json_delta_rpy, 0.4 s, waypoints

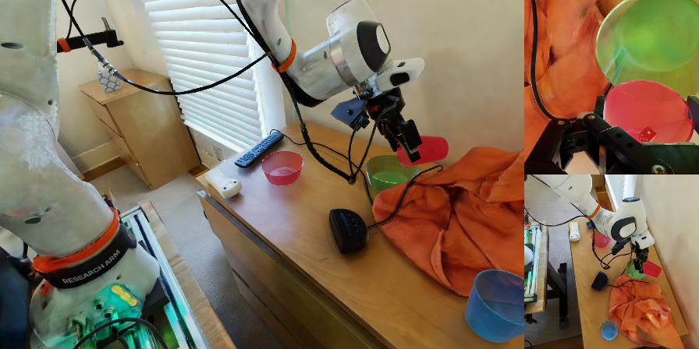R 645 -179 87, 20 -42 -89, 52 81 -26, 77. Camera 115 -424 464, 39 69 -61, 80 -58 -15

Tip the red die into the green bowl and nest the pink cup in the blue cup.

{"arm": {"position": {"x": -14.1, "y": 3.9, "z": -10.1}, "rotation": {"roll": -5.6, "pitch": -12.4, "yaw": -11.2}, "grip": 0.41}}
